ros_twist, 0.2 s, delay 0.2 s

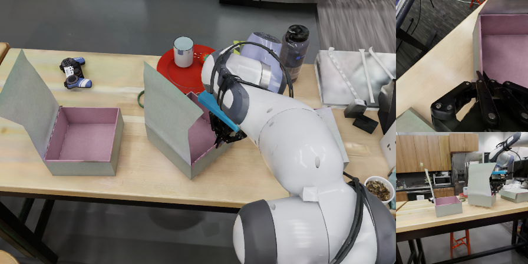R 521 -62 93, -15 37 -92, 91 41 2, 5. Camera 5 175 941, 55 -19 -81, -32 -95 0

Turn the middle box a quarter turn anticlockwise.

twist: {linear: {x: 0.065, y: -0.043, z: -0.001}, angular: {x: 0.01, y: 0.00, z: 0.73}}
gripper: {position: 0.000}
